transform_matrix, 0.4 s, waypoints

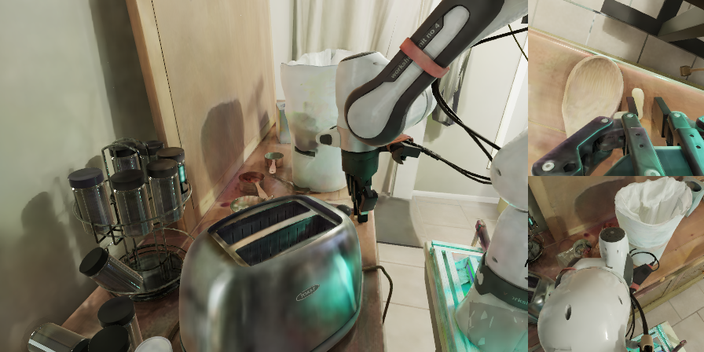R 266 -146 18, -11 -4 -99, -39 92 1, 21. Camera 272 532 426, 28 -86 -43, -95 -30 -2
matrix: -0.915 -0.386 -0.115 0.266 -0.384 0.923 -0.042 -0.146 0.122 0.005 -0.992 0.018; gripper: 0.021

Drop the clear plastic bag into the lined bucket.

matrix: -0.923 -0.367 -0.119 0.266 -0.365 0.930 -0.040 -0.147 0.126 0.007 -0.992 0.012
